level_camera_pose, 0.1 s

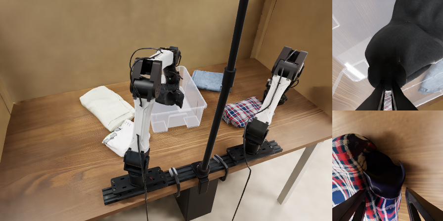R 543 835 1026, -39 92 0, 92 39 3, 50. L 42 719 991, 17 95 24, 10 -26 96, 9. Camera 867, 0 65 76, 100 0 0
R636709506461592500592539503050 L511680498517595524510474596009

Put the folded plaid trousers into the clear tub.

R633714506445583497583555503036 L512691491518597517508481598000
